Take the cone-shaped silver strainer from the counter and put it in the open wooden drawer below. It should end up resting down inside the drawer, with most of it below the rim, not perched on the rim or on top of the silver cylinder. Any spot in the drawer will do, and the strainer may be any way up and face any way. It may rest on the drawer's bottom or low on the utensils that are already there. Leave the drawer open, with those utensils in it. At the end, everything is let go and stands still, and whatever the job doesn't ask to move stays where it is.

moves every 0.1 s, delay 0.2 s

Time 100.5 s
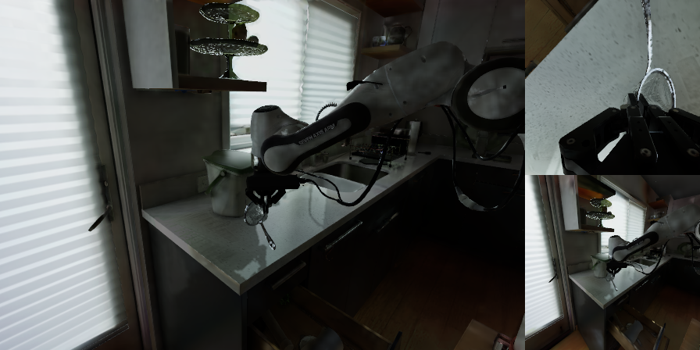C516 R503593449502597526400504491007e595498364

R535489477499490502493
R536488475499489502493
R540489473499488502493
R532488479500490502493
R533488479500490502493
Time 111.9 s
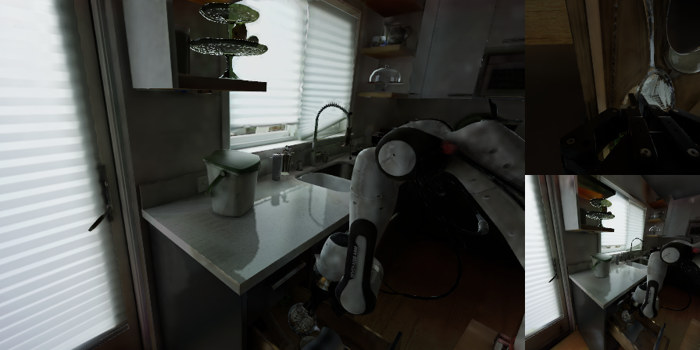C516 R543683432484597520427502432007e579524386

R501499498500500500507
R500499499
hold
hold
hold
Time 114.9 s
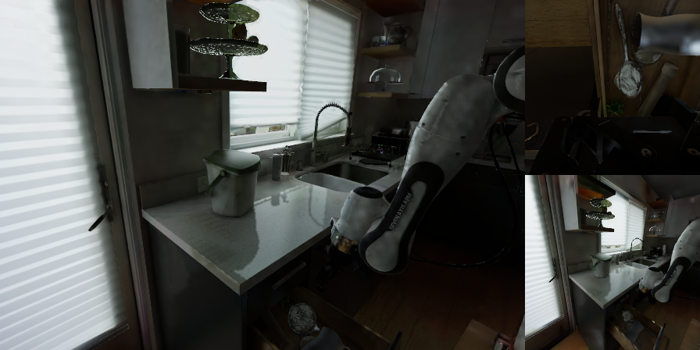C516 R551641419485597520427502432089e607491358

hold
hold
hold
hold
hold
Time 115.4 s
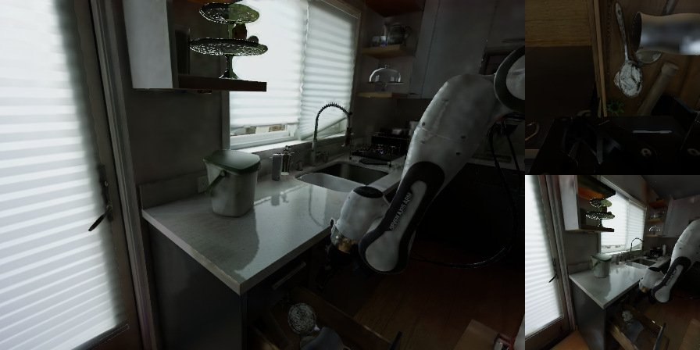C516 R551641419484597520427502432089e608491358

hold
hold
hold
hold
hold
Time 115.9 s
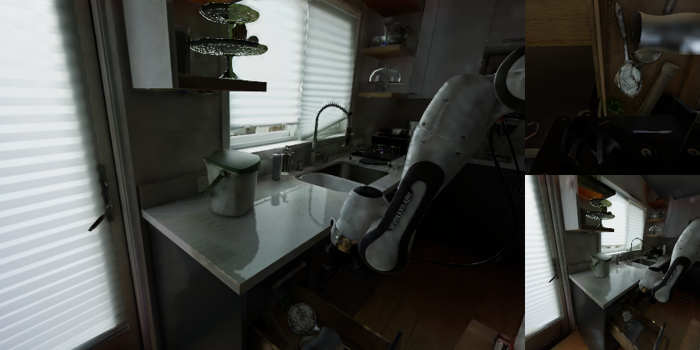C516 R551641419484597520427502432089e608491358

done
